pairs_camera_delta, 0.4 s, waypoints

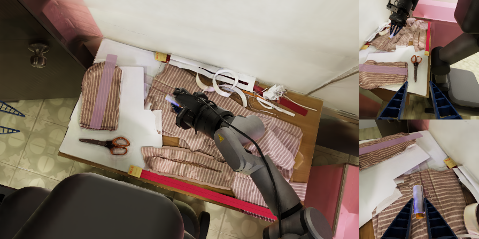R -10 -55 961, -58 -33 74, 59 -80 10, 19. L -431 9 798, 87 27 42, -15 94 -29, 38. Camera 1006, 0 -16 -99

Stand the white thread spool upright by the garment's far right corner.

R: position x=+144 y=+0 z=-74 rotation rx=-6.8 ry=+25.1 rz=-14.7 grip=-19 | L: position x=+0 y=+0 z=+0 grip=+2
